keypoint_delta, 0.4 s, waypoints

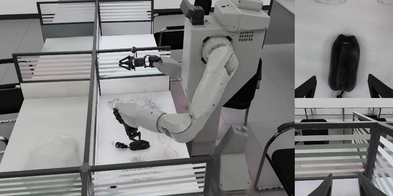R -168 984 1828, -100 4 -5, -5 1 100, 36. L -59 1216 1389, 38 92 9, 26 -2 -96, 71. Camera 1290, 0 56 83, 100 0 0

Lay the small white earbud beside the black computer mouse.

R500500500500500504500500495 L445482505502509532419514496
